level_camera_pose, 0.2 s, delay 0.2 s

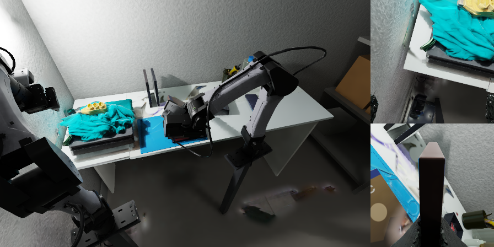R -10 499 566, -22 33 92, 46 -79 40, 14. L -434 355 392, -23 88 42, 88 1 48, 94. Camera 669, 0 72 70, 100 0 0
R498625392478533592546421540014 L391589348477588542588501548094

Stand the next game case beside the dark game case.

R492619402473518595579448532000
